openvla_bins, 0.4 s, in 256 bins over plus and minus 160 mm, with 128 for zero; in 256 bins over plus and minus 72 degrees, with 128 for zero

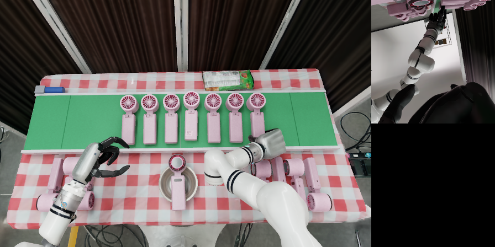R 263 41 870, -23 -47 85, 96 -27 11, 51, tips -31 93 118, -47 133 135, -42 84 79, -49 82 58, -69 84 49. L -162 93 671, 100 -6 4, -6 -99 15, 46, tips 17 93 119, 37 130 140, 40 86 94, 46 86 65, 62 90 52. Camera 889, 0 -37 -93

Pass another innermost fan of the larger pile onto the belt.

128 127 127 128 128 128 140 128 128 128 128 128 128 128 128 128 128 128 128 128 128 128 128 128 128 128 128 128 129 128 128 128 128 128 128 128 128 128 128 128 128 128 128 128
